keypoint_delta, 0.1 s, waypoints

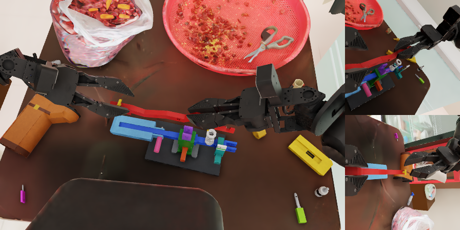R 52 617 312, -87 48 15, 22 9 97, 14. L -110 590 334, 86 51 -1, -33 55 -77, 33. Camera 819, 0 89 45, 100 0 0

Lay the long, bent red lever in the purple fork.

R519513478509509526503503498 L506498511494500479498508493
